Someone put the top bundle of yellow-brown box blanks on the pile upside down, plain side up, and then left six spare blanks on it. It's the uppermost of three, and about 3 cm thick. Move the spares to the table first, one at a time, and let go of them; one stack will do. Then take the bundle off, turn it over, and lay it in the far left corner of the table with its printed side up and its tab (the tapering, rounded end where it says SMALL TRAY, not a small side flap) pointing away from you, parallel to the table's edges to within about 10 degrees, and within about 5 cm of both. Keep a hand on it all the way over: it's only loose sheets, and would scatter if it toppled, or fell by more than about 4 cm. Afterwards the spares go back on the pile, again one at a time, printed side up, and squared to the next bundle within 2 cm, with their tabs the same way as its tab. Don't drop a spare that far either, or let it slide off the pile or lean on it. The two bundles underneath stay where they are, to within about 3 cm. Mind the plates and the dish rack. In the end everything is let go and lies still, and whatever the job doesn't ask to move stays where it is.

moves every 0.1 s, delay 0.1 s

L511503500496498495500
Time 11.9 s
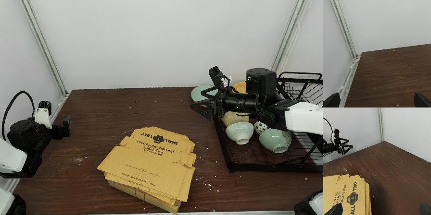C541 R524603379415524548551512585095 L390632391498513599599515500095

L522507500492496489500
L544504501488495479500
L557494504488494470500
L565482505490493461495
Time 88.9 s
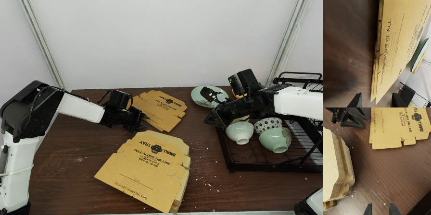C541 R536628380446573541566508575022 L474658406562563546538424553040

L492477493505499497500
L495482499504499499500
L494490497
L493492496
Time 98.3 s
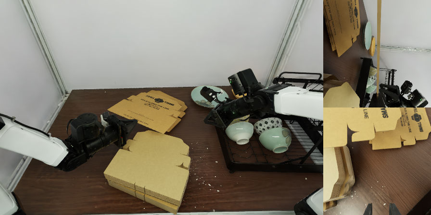C541 R536628380446573541566507574022 L469627385571517568510402515001

L508483588505515499500
L509501578506513499500
L509523566506511500500
L513553534500510503500
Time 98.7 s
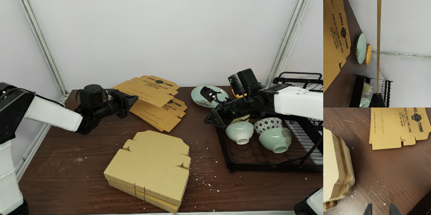C541 R536628380446573541566507574022 L467626414574514566509401512002

L515568512497510504500
L514556499497509503500
L513538498500508501500
L512514500504507499500
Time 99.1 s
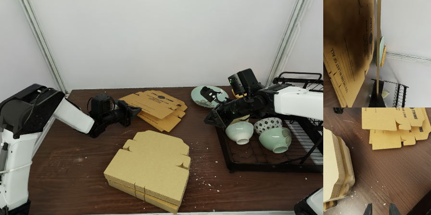C541 R536628380446573541566507574022 L468649416575526560515404522002

L512500501505506498500
L511498500504506499500
L511497500504506499500
L510497501504506499500
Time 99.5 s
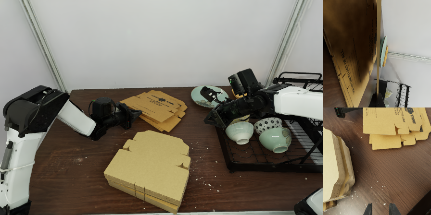C541 R536628380446573541566507574022 L469650416576525560515403521001

L510497501504506499500
L509498500503505499500
L506498500503503499500
L503497500
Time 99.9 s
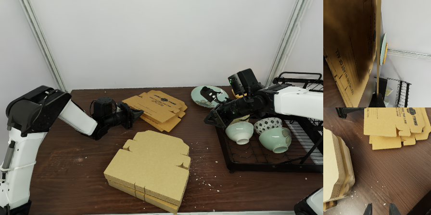C541 R536628380446573541566507574022 L471650416579523557515403519001

L501497501
L500498501
hold
hold
